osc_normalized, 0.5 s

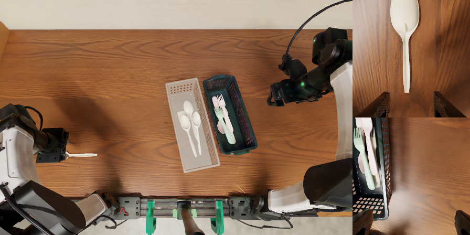R 320 -294 205, 7 11 -99, 19 -98 -10, 76. L 189 397 95, 2 -2 -100, 100 2 2, 40. Camera 64 32 786, 33 0 -95, 0 -100 0

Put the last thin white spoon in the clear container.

[-0.006, 0.002, 0.001, 0.000, 0.000, 0.000, -0.65, -0.015, 0.105, -0.016, -0.007, 0.005, 0.084, 0.11]
